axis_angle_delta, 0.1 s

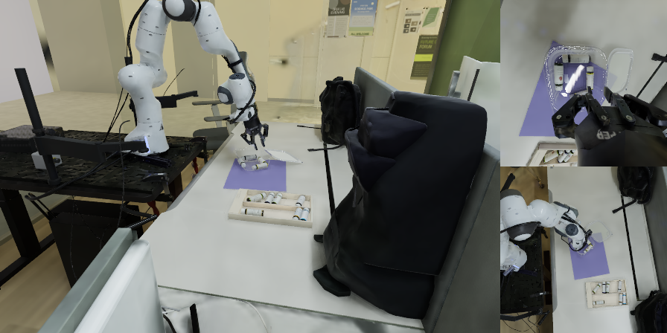R 494 87 99, 26 16 -95, 81 49 31, 31. Camera 682 -1194 570, -16 90 -41, 98 18 0

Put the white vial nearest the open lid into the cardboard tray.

position: 0.3 0.1 0.0; rotation: 0.88 -0.43 -0.18 0.3; gripper: 3.1
